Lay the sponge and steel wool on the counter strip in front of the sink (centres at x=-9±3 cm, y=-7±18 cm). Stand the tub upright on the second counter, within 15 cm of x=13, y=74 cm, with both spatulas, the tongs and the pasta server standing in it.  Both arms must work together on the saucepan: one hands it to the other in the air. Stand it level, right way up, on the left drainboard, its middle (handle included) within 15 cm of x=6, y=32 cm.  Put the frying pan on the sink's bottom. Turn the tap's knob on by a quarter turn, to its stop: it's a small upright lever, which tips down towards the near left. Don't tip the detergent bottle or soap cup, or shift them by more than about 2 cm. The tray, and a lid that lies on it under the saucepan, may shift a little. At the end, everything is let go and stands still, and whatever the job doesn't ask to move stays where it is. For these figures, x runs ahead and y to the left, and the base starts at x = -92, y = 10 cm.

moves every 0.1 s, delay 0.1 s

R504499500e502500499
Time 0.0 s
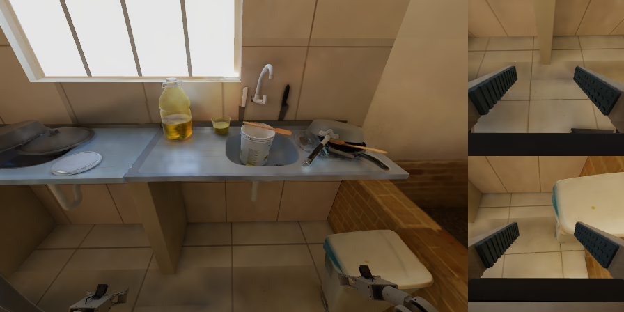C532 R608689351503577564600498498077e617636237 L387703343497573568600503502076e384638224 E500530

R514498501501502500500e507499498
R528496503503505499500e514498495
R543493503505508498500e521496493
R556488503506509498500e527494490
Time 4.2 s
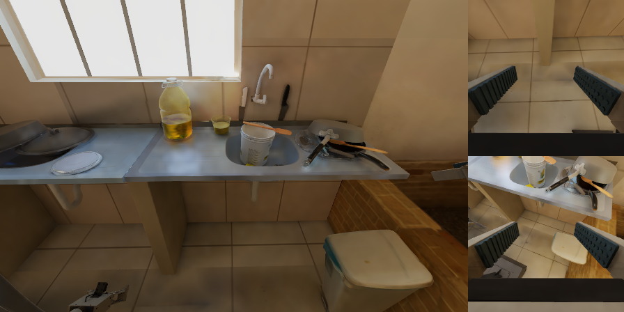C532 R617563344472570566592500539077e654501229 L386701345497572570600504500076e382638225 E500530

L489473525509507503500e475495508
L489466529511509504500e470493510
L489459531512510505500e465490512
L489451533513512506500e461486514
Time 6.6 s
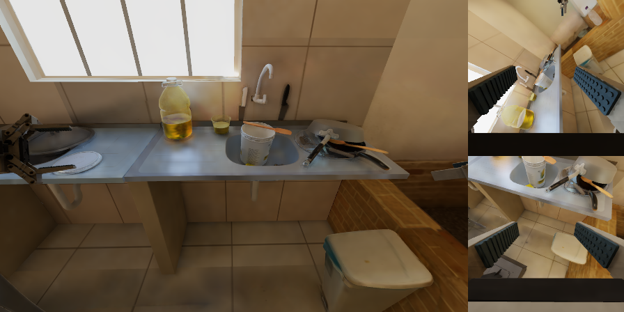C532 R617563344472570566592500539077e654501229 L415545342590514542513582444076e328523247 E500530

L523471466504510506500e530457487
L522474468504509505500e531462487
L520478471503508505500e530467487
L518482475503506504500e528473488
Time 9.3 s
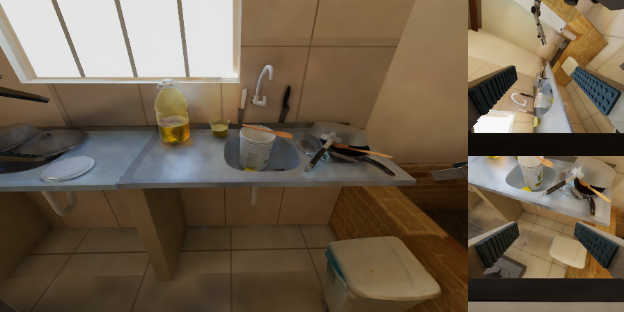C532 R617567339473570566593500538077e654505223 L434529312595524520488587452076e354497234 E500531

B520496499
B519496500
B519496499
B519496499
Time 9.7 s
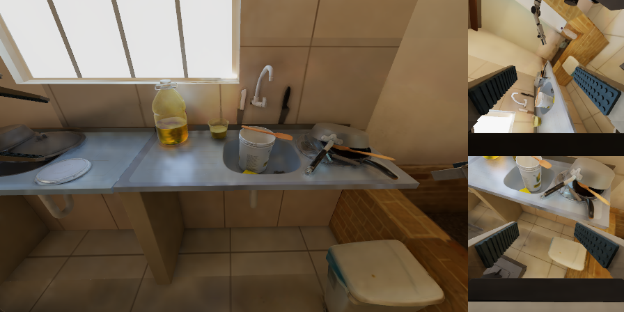C531 R618566343473570566593500537077e653504228 L434528318595524519488587452076e353497241 E500531

B519496500
B520496499
B520496499
B520496499
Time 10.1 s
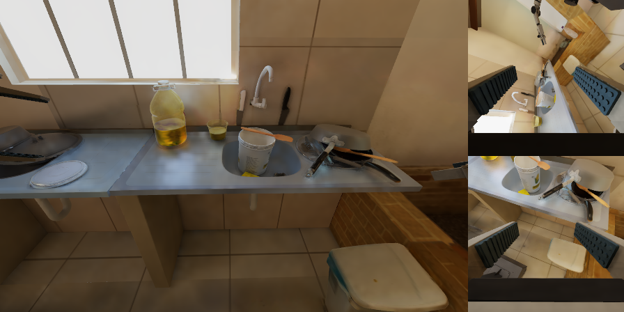C531 R618566343472570566592500539077e655504228 L435528315595524520489587452076e355496236 E500531

B520495499
B520495499
B520495500
B520496500
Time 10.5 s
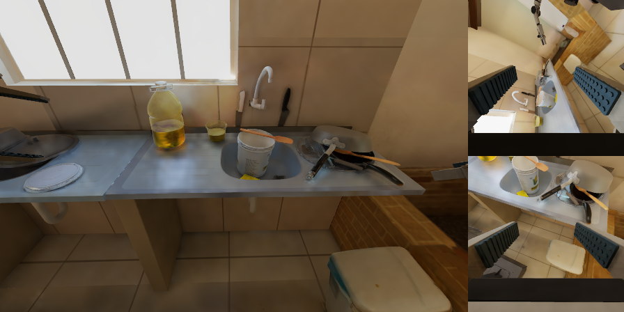C532 R618568338473570566593500538077e654506223 L435530312595524520488587452076e355498234 E500531

B520496499
B519496499
B519496499
B519496499
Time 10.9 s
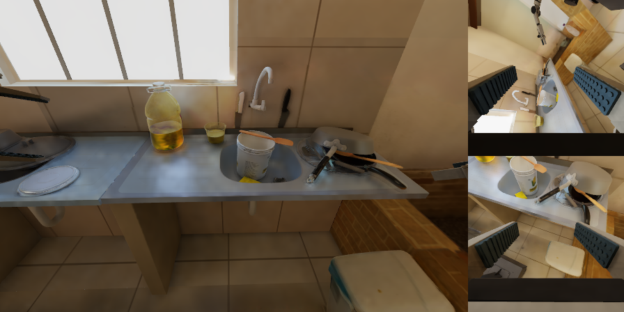C532 R615570342473570566593500538077e651508227 L431532316595524520488587452076e351501237 E500531

B520496499
B520496500
B520495500
B520495499
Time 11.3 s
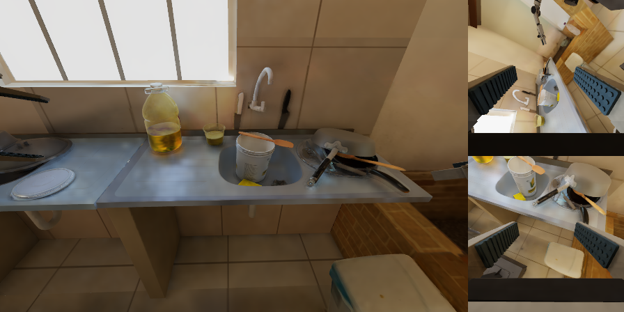C532 R619568341472570566592500538077e656507226 L436530314595524520489587452076e357499235 E500531

B519495499
B519496499
B519496500
B520496500
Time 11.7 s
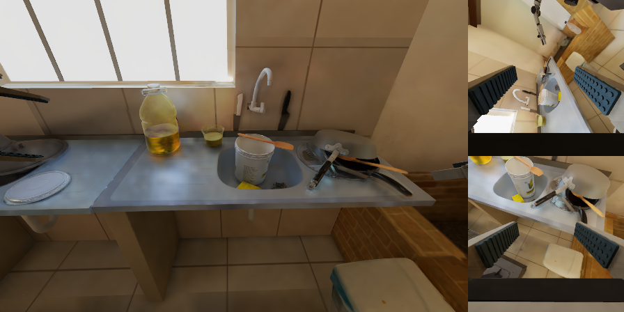C531 R620565336472570566592500538077e657503221 L436527308595524520489587452076e357496230 E500531

B520496499
B520496499
B520496499
B520496499
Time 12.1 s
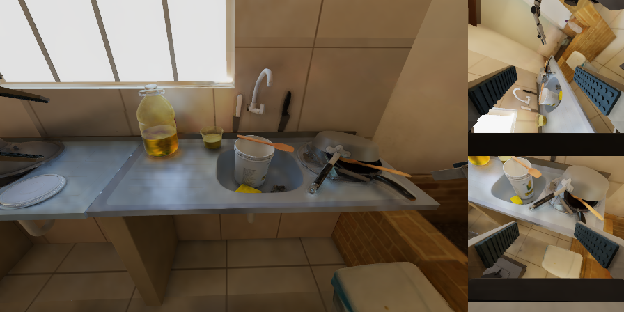C531 R620565339473570566593500538077e656503224 L436527313595524520488587452076e356495234 E500531

B520496499
B520495500
B520495500
B519495499
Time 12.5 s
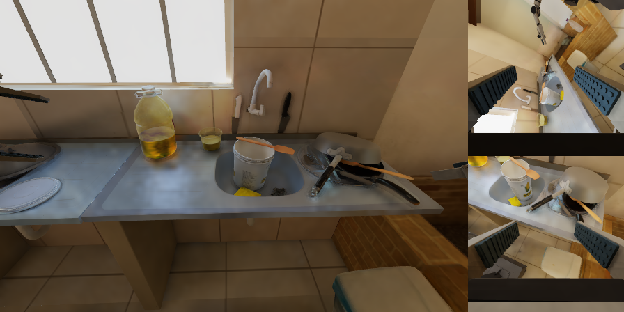C532 R620566340473570566593500537077e655505224 L436528314595524519488587452076e356497237 E500531

B519496499
B519496499
B520496499
B520496500
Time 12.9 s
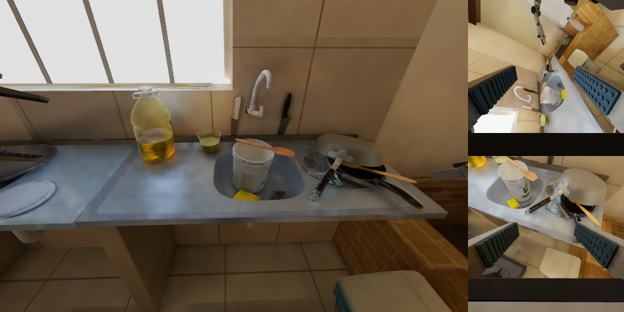C532 R619567341473570566592500538077e655506226 L435529314595524520488587452076e355498236 E500531

B520496500
B520496499
B520496499
B519496499
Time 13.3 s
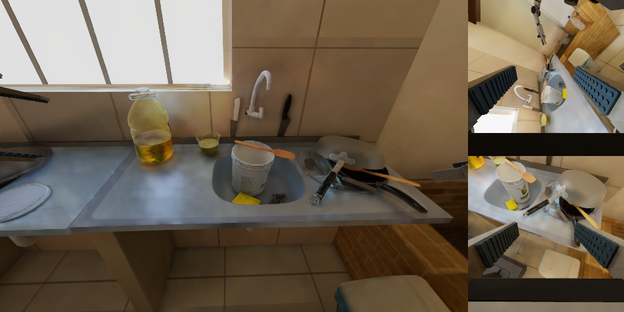C532 R618568338473570566593500537077e653506222 L434529313595524519488587452076e354498236 E500531

B519495499
B519495499
B520495500
B520496500
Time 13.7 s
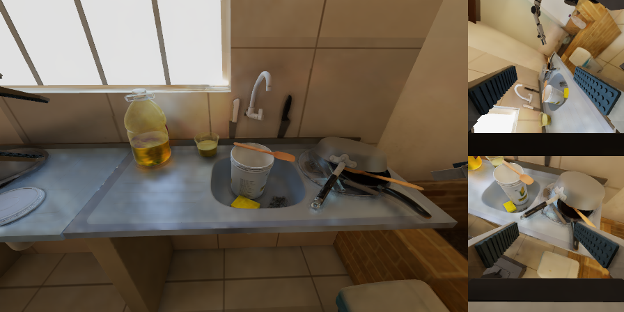C533 R621569341472570566592500539077e658508226 L437531313595524520489587452076e358500234 E500531

B520496499
B520496499
B520496499
B520496499
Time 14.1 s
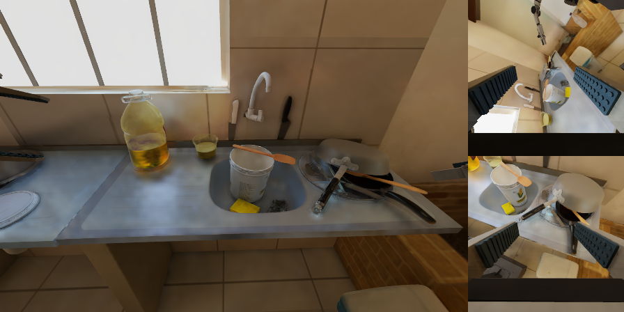C531 R619566338473570566593500537077e655504222 L436528312595524519488587452076e355497234 E500531

B520496499
B519496500
B519496500
B519496499
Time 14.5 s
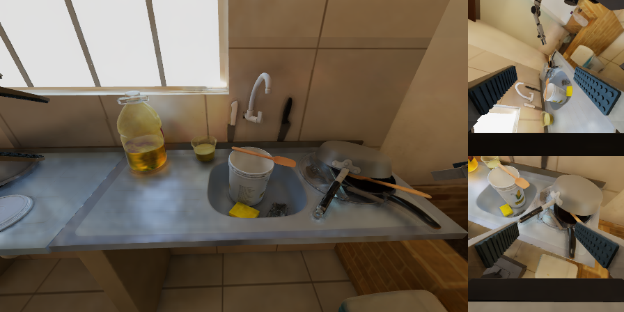C531 R620570344473570566592500538077e657508229 L437531317595524520488587452076e357500238 E500531

B520495499
B520495499
B520495499
B520496499
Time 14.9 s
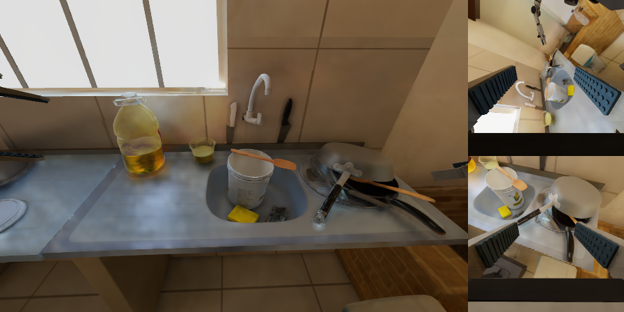C531 R622570339474570566593500536077e656508224 L438531316595524518488587452076e357500239 E500530

B520496499
B519496500
B519496500
B519496499
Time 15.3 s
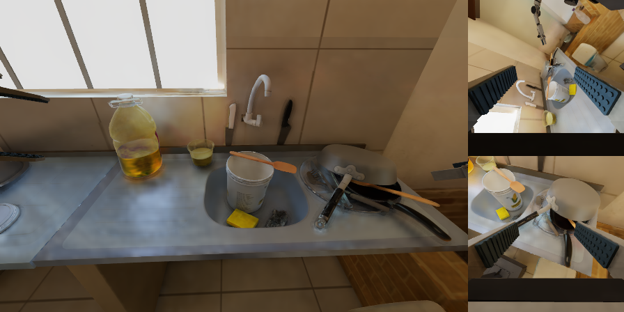C532 R616562340473570566593500538077e652500225 L432523314595524519488587452076e352492236 E500530

B520496499
B520496499
B520496500
B520495500
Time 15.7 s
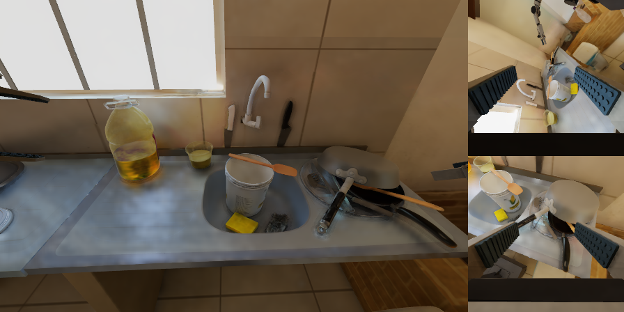C531 R617565340473570566592500538077e654503225 L433526313595524520488587452076e354495234 E500530

B520495499
B520495499
B520496499
B519496499
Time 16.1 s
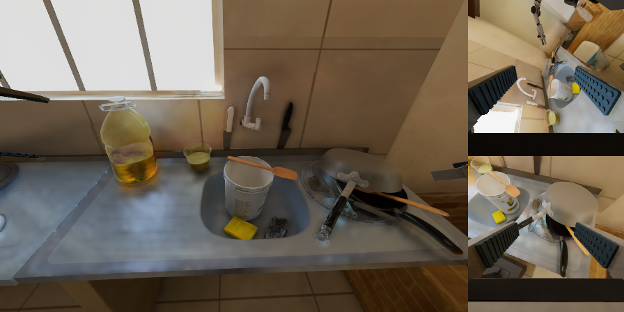C532 R617565338474570566593500537077e652503222 L434527314595524518488587452076e352495237 E500530

B519496499
B519496500
B519496500
B520496499
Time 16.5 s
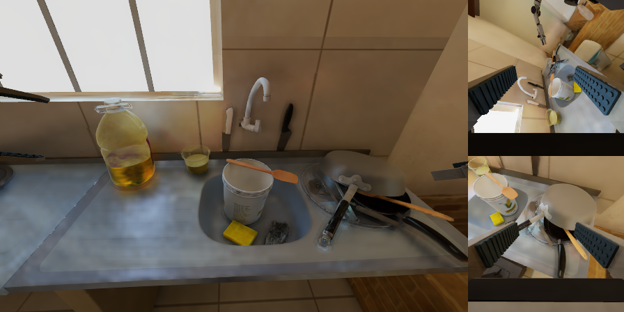C532 R619568338473570566593500538077e656506223 L436529311595524520488587452076e356498233 E500530

B520496499
B520496499
B520495499
B520495499
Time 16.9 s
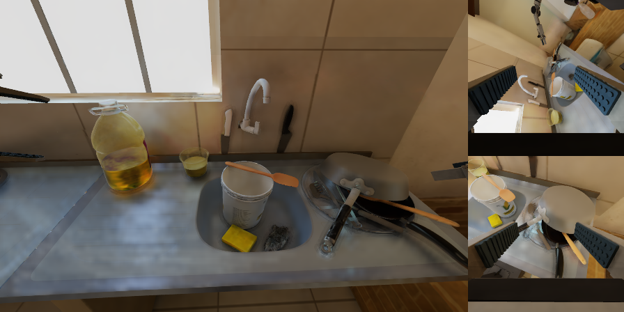C532 R619567342473570566593500538077e655506227 L436529316595524519488587452076e355498238 E500530

B520495500
B520496500
B520496499
B519496499
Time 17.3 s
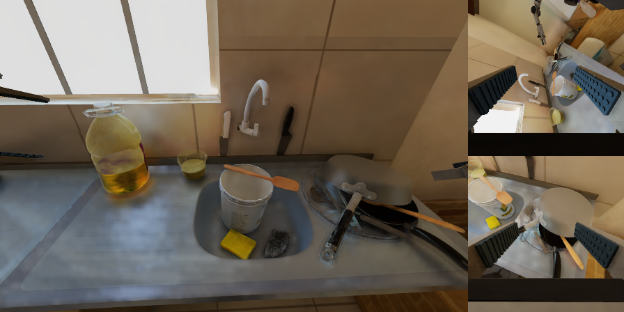C531 R620563340473570566593500537077e656501224 L437525314595524519488587452076e357494236 E500530

B519496499
B519496499
B520496499
B520496499
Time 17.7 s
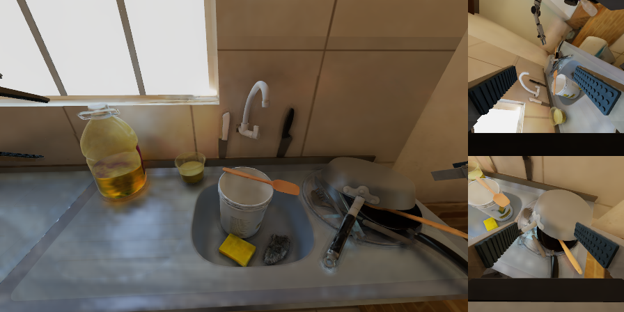C531 R617570343472570565592500539077e656509228 L434532313595524521489587452076e356501234 E500530

B520496500
B520496500
B520495499
B520495499
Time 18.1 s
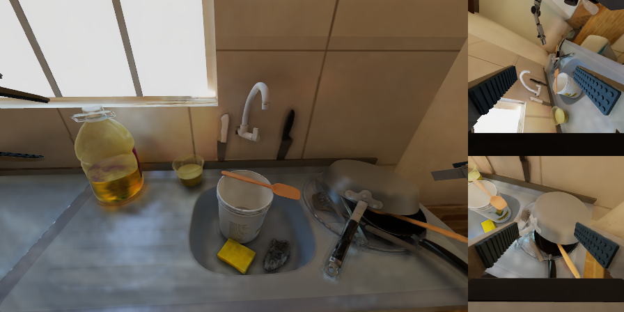C532 R620566339473570566593500538077e656505223 L436528313595524519488587452076e356497235 E500530

B515496500
B510497500
B505498500
hold
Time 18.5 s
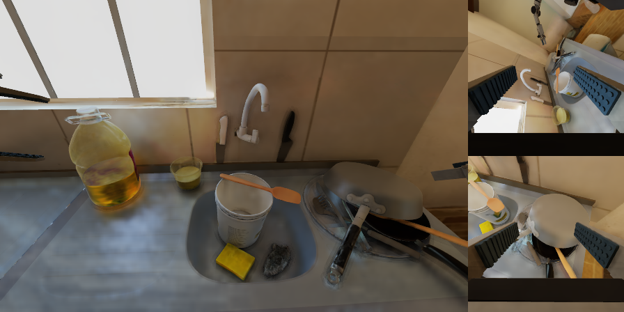C532 R619567340473570566592500538077e656505224 L436528312595524520488587452076e356497234 E499531

hold
E379543
E379543
E422517
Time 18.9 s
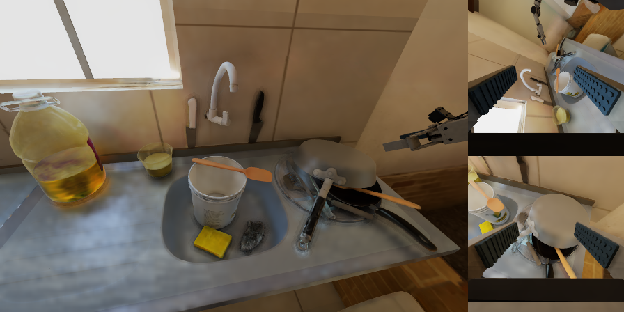C536 R605565356464570561586500551077e658503248 L428527303591524533495587451076e360496214 E490536

E479501
hold
hold
R494504497501506500479
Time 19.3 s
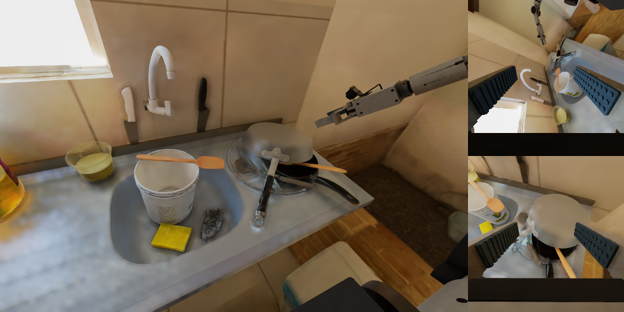C538 R568564378449570549570500572077e646501287 L410526280579524556508587451076e369494177 E476539

R489508494503511500479
R484513489504516500484
R480516487505520501500
R480518485506521500500
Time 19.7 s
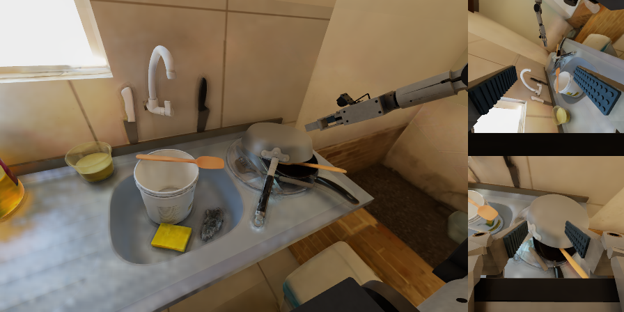C538 R562568376459567562583499556055e634494280 L410526280579524556508587451076e369494177 E476539

R480519485505521500500
R480520486505522500500
R480519486506522500500
R479519485506521499500
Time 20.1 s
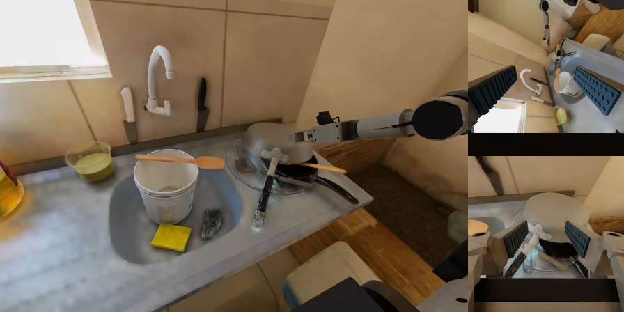C538 R552575370482560578597498525055e594486265 L410526280579524556508587451076e369494177 E476539

R478519486506521500500
R478518486506522500500
R478517486506521500500
R478514487509527500500e469508544
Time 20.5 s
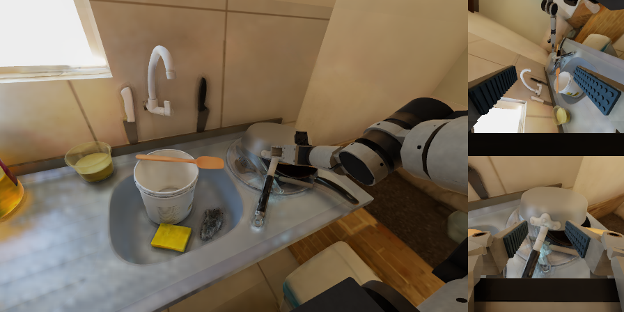C538 R543587362504559581600497497055e558499252 L410526280579524556508587451076e369494177 E476539

R474508490515534500500e463512571
R474491502520527502500e469512562
R473478510521518505500e478510544
R478481509515509506500e488507525
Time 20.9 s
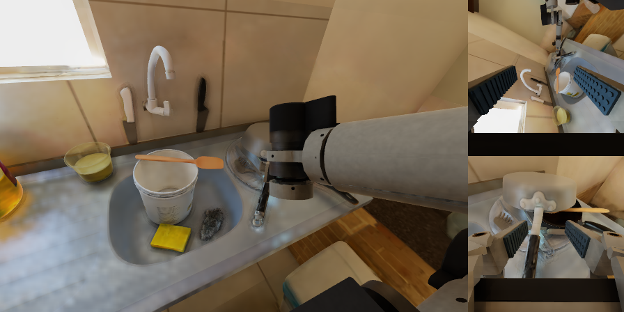C538 R540591358527553580596495472055e552501262 L410526280579524556508587452076e369494177 E476539

R492498501503501502500
hold
hold
hold
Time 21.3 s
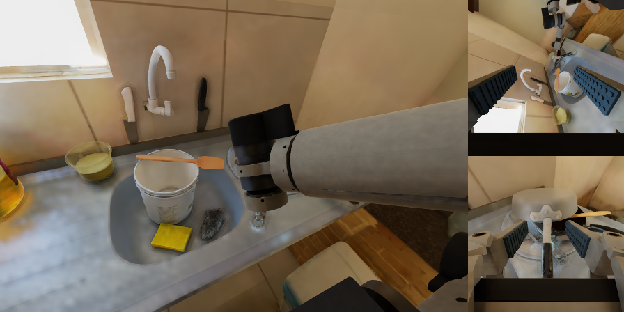C538 R537589359528548583595500468055e549504269 L410526280579524556508587451076e369494177 E476539

hold
R500508501505500498500
R500515502511500496500
R499527500515499494500e473541573
R499534500519499493500
R498540500514499494500
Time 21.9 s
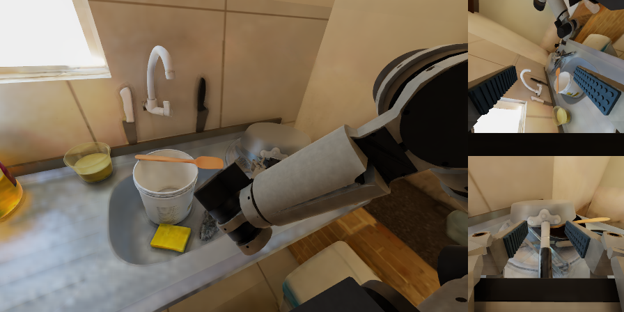C538 R537594361532526591594501467055e541515287 L410526280579524556508587452076e369494177 E476539

R501539501510500495500e483573542
R503533504504500497500
R503529505
R501514503e501517511
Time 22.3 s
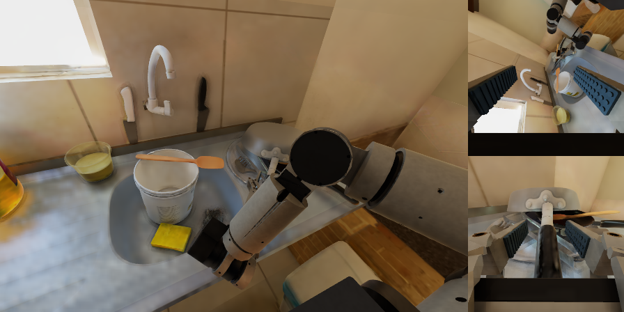C538 R538608363532513594595500468055e534541305 L410526280579524556509587451076e369494177 E476539

R500504500e502508508
hold
hold
R500500500500500500460
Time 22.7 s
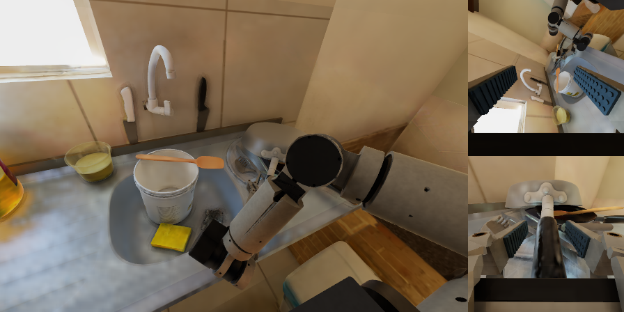C538 R538611363532513594595500468055e534544307 L410526280579524556509587451076e369494177 E476539

R500500500500500500460
R500500500500500500460
R500500500500500500474
R500500500500500500474
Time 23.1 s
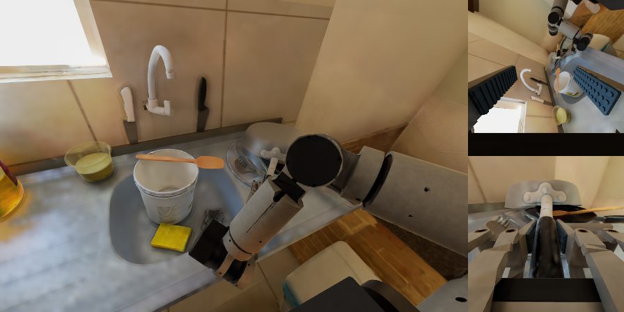C538 R538611363532513594595500468027e534544307 L410526280579524556509587451076e369494177 E476539

R500500500500500500474
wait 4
R501486503497500502490 L500500500500500500473
R502473505494501504490 L500500500500500500473
R503464507493501505490 L500500499500500500481
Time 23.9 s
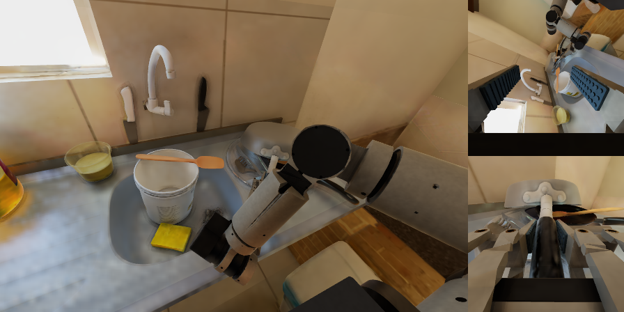C538 R538607364532517593595500468027e537538308 L410526280579524556509587451061e369494177 E476539

R503462508492500505490e535455518
R504460510492501506490e542457518
R505460512491501506490 L501500500
R505458515491501506490
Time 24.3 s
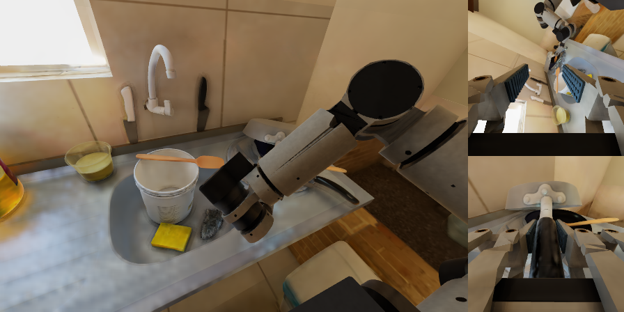C538 R540589368530534589594503467027e555517314 L410526280579524556509587451049e369494177 E476539

R506459516491502506490
R508460518491502506490
R508460520491501507490
R509461522491502507490e542477494 Le496503497
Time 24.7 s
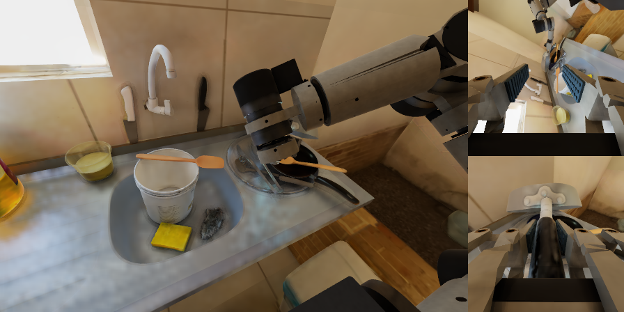C538 R542573375528549582593506465026e574504316 L411526280579524556509587451049e368494176 E476539

R509463523490502506490e534481490 Le495503497
R511463525491502506490
R511465526491502506490
R511466525491502505490
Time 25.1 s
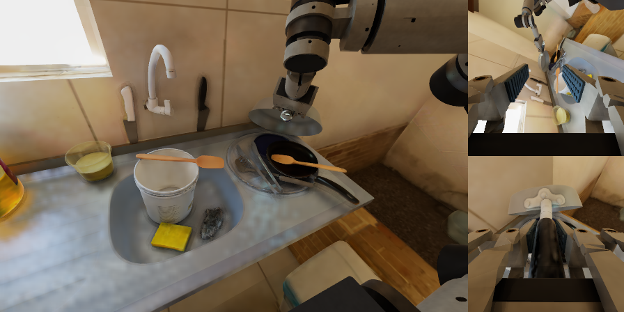C538 R546559385526562574592507462026e586498314 L411526280579524556508587451049e368495176 E476539

R510466523492502505490e503493490
R507465510495502504490e496488480
R506460499499502503490
R506466482498503505490
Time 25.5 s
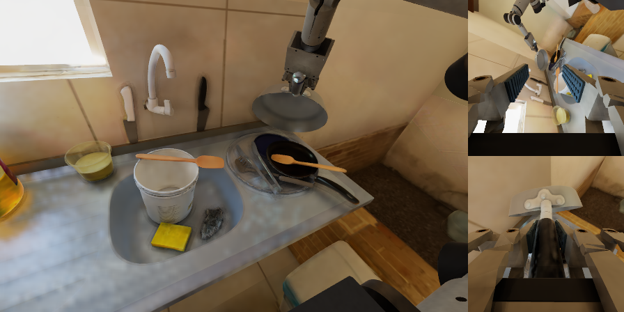C538 R549545391523571567591509459026e589495311 L411526280579524556509587451049e368495176 E476539

R507471468497504507490
R507474462497505508490e510483470
R507477460497505509490e510483467
R508479457497506508490 L515501505501499501500e501500497
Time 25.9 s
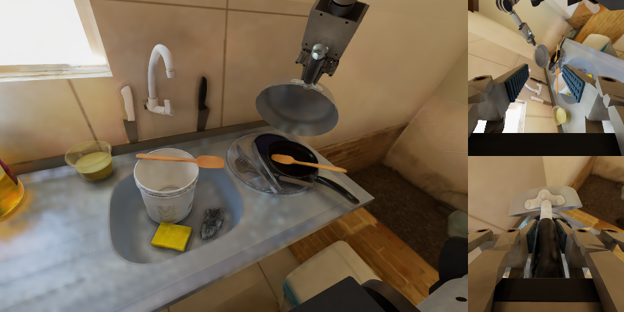C538 R552534377519577561587516453026e592490301 L411526280579524556509587451049e368495176 E476539

R504483454497505508490 L529502511502498503500e507497498
R500485452497504508490 L540503513503498504500
R500487450497505507490e508491468 L547505515504498504500
R497489449497505507490e506491465 L549506516504498504500
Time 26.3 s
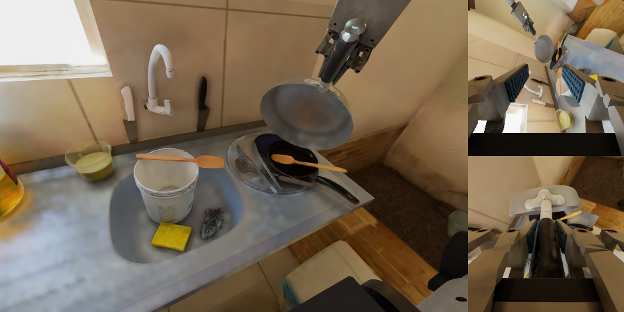C539 R553527356514582555581523445026e596485291 L424529285576527559505588453049e368496177 E476539

R497490449498505507490 L550492519509496502500e449551533
R492492449497504507490 L553495519507496503500e485520540
R488493449497505508490 L553502516504498503500
R481494452497505508490 L550507516504498504500
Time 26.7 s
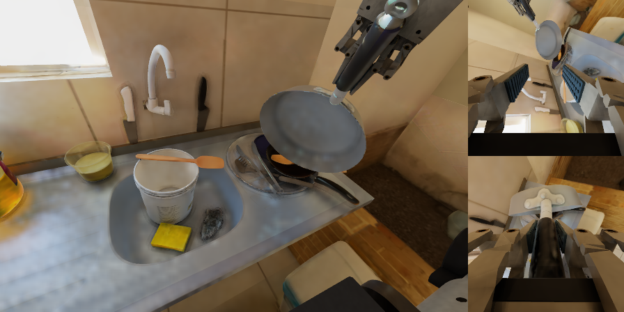C538 R549523331508587549572529437026e597483277 L448529294571526565503592460049e353510191 E476539

R476496454496505508490 L549508516504498505500
R472498459497505508490e484500474 L550507516503498505500
R470500463497504507490e481502475 L550507516503498505500
R472501470498504506490 L549507516503498505500
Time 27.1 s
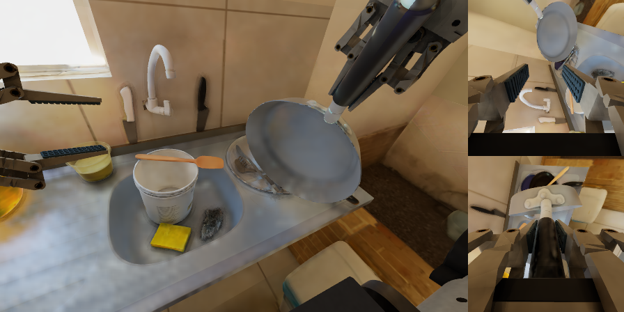C538 R539523315502590544565533431026e592483270 L466531301567527569498594465049e363504205 E476539

R473503475498503505490 L549507516503498505500
R475505481498502504490 L550507515503498505500
R476506485499502504490 L550507515503498505500
R477507487499502503490 L549506516503498505500
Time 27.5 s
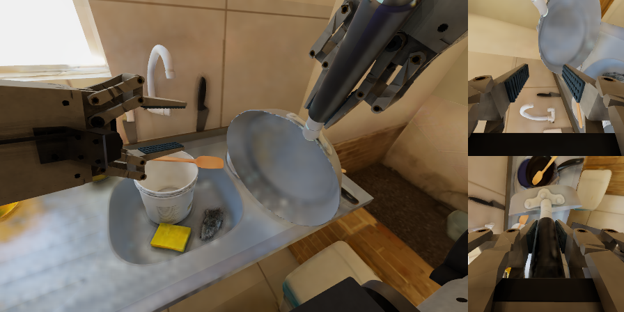C538 R527525305497591541559535427026e584484265 L487534308562528573493595469049e383497217 E476539

R478507489499502502490 L549506517504497505500
R487504494 L527504509502498503500
R497500498 L507502500
hold
